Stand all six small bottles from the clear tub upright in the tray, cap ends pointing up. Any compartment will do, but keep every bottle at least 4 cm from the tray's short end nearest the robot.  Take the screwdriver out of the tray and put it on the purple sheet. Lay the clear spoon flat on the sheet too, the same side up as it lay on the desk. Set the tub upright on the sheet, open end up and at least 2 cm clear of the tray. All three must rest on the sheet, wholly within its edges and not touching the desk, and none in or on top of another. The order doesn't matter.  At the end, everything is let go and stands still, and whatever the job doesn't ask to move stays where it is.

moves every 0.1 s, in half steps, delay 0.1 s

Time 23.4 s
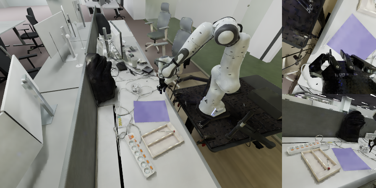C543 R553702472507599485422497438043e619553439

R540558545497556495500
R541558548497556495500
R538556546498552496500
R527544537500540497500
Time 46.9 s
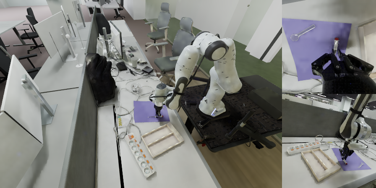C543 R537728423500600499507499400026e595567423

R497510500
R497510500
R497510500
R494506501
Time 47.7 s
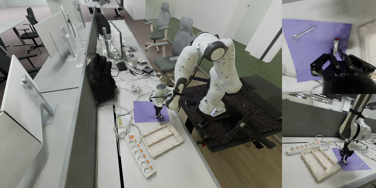C543 R537729423501600499507499400031e594567423

R497454500
R500416500
R504380501
R500370528502504504495
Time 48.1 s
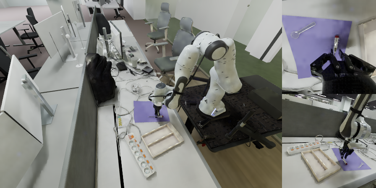C543 R535725423499600499508500400031e597566424

R497374554502508510495
R496410574501510514500
R497446583500510513500
R493472585500508513500
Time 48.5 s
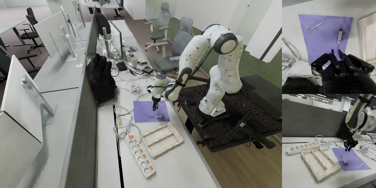C543 R529711430492600501506501400025e606558426

R493486566500506513500
R487492564499506514500
R480494563499506517500
R473496571499506517500
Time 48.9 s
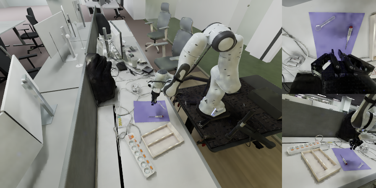C543 R526708444485599502502502400025e607558431

R478500559500506513500
R475500562499506514500
R466500565499506517500
R459500573501506518500
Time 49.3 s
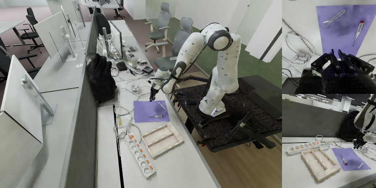C543 R522707454477597503499503400025e606559436

R467502563499506514500
R466504565499506514500
R462502567499506517500
R457502576501508518500
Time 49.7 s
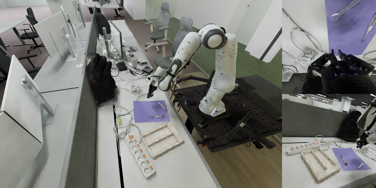C543 R518707464470595504497503400025e604561443

R465504562500506516500
R464504564499506514500
R461504564500506516500
R457502573501506518500
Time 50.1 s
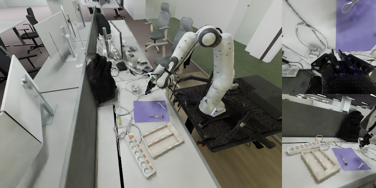C543 R512706477461592506493503400025e603564455

R464506561501504514500
R464508564500504516500
R459508567500504516500
R454506573501504518500
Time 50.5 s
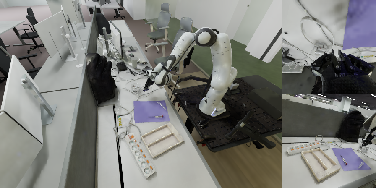C543 R507705488453588508489503401025e604569465

R462506559501502514500
R463508562500502516500
R458508564500502516500
R452506572501504518500
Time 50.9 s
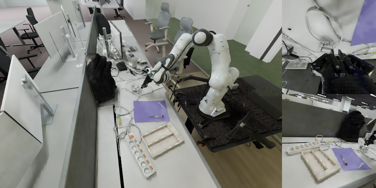C543 R502705499446584510485502401025e605574474

R461508558501502514500
R459510560500502516500
R457510563502502517500
R453508568501502518500
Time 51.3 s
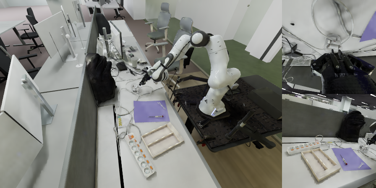C543 R496704511440579512482502402025e607581483

R461512558501502514500
R461514551501502514500
R464516541501500511500
R465516531501500511500
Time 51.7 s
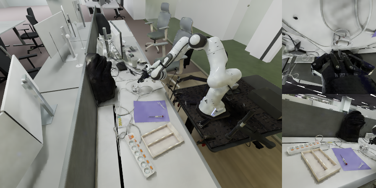C543 R492704522434574514479501402025e609588490

R470516525501500508500
R475514518501500508500
R479514514501498506500
R481512508
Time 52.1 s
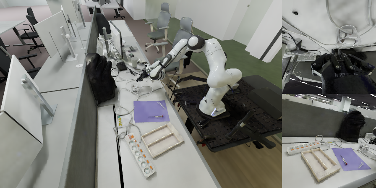C543 R489705527431571516478500403025e609593494

R487518500
R489524491
R491528485
R493528484
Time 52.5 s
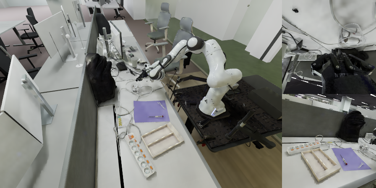C543 R487706530430569516477499403025e610596496

R493522484
R494516485
R494512485
R494510485
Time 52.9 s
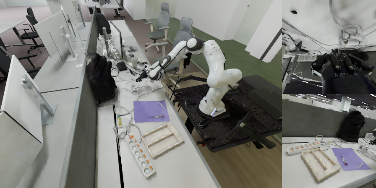C543 R487708530430570516477499403025e609598496

R496508486
R496506489
R498504493
hold
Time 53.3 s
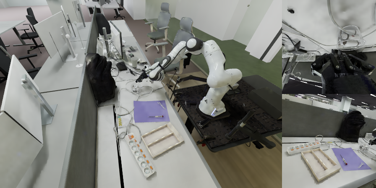C543 R487709528430570515479499402025e609598496

hold
R502502504
R502502504
R503502503
hold
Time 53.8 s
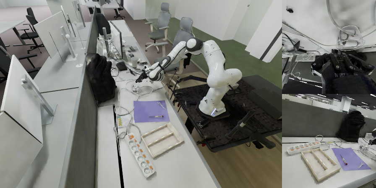C543 R486709528430570515479500402025e608599496

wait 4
R496512499
R493524497
R491538495
R493546497
